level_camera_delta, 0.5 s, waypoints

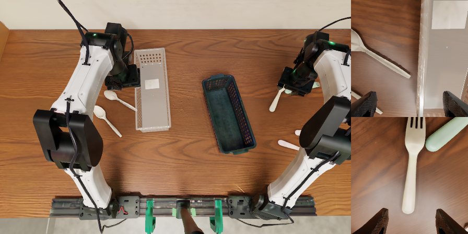R 420 700 348, 7 100 4, 89 -5 -45, 44. L -164 660 341, 6 100 6, 99 -7 10, 62. Camera 786, 0 95 33, 100 0 0

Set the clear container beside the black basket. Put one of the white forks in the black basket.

R514504520494508508498 L513500519492501496499
